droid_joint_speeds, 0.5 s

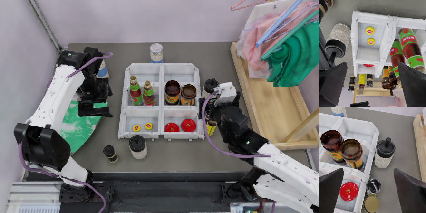R joints 41 50 28 9 31 3, 290 -166 214, 96 17 -21, 19 -98 4, 86. L joints -13 91 92 -91 0 -109, 271 213 211, -1 -1 -100, 99 12 -1, 86. Camera -166 7 969, 49 2 -87, 0 -100 -2

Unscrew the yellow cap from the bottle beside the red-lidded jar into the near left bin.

done
